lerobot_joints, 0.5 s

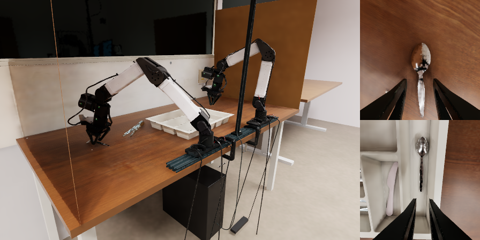R joints 22 84 57 -50 6 17, 281 -150 108, 24 0 -97, 7 -100 1, 21. L joints 36 132 101 -40 2 10, 415 555 20, 26 15 -95, 46 -89 -1, 42. Camera -530 913 428, 69 -66 -31, -69 -72 0
{"right_j1.pos": 22.4, "right_j2.pos": 84.0, "right_j3.pos": 57.2, "right_j4.pos": -49.6, "right_j5.pos": 5.7, "right_j6.pos": 17.2, "right_grip.pos": 22, "left_j1.pos": 36.3, "left_j2.pos": 132.3, "left_j3.pos": 101.4, "left_j4.pos": -40.2, "left_j5.pos": 2.2, "left_j6.pos": 9.8, "left_grip.pos": 45}

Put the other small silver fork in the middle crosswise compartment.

{"right_j1.pos": 22.3, "right_j2.pos": 82.4, "right_j3.pos": 59.2, "right_j4.pos": -50.6, "right_j5.pos": 5.8, "right_j6.pos": 17.6, "right_grip.pos": 23, "left_j1.pos": 36.3, "left_j2.pos": 132.7, "left_j3.pos": 100.3, "left_j4.pos": -40.9, "left_j5.pos": 2.4, "left_j6.pos": 9.6, "left_grip.pos": 46}
